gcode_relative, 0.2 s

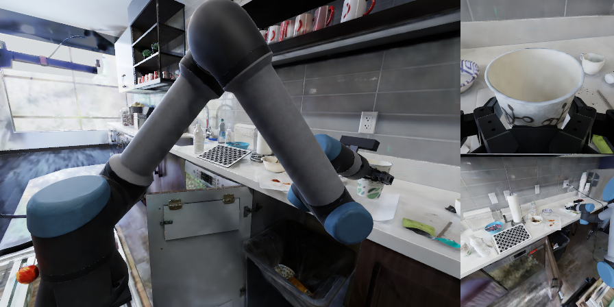R 732 -277 106, 90 -21 -38, -22 -97 0, 73. Camera 18 -424 294, 63 75 -22, 77 -64 3

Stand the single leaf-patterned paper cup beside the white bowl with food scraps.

G91 G1 X-10.5 Y53.2 Z-0.3 A0.0 B0.1 C6.1 S73.0
